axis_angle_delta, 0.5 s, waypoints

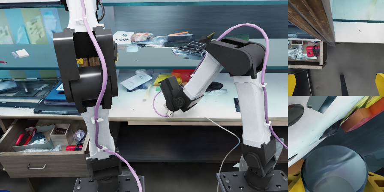R 406 -97 71, 82 -49 -29, 56 57 61, 54. L 276 264 297, 47 0 -88, -2 -100 -1, 93. Camera -380 123 540, 86 -2 -51, -4 -100 -1

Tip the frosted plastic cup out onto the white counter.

right position: 0.3 0.8 1.4; rotation: -0.89 0.34 0.29 7.3; gripper: 5.0
left position: 0.0 0.0 0.0
